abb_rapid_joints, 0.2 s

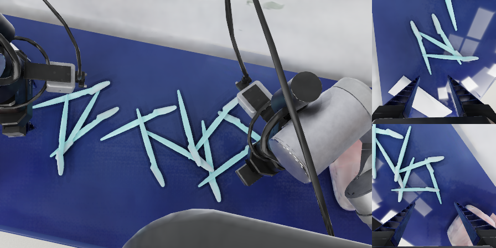R joints -34 -24 37 -105 -33 98 -85, 330 -86 49, 13 14 -98, 75 -67 0, 103. L joints -22 65 -30 -101 64 75 134, 320 337 44, 3 -10 -99, -96 -28 0, 74. Camera 134 21 879, 24 5 -97, 21 -98 0
T_ROB_R: MoveAbsJ [-34.4,-24.3,37.2,-105.1,-33.5,98.0,-85.5], vmax, fine, tool0;
T_ROB_R: g_MoveTo 103.4;
T_ROB_L: MoveAbsJ [-22.3,65.1,-29.9,-100.5,64.4,75.0,134.3], vmax, fine, tool0;
T_ROB_L: g_MoveTo 73.9;

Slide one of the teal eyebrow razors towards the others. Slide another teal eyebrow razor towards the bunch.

T_ROB_R: MoveAbsJ [-38.0,-25.7,42.0,-101.1,-36.5,96.4,-85.3], vmax, fine, tool0;
T_ROB_L: MoveAbsJ [-25.6,62.8,-33.5,-98.6,60.8,77.2,136.4], vmax, fine, tool0;
T_ROB_L: g_MoveTo 73.3;
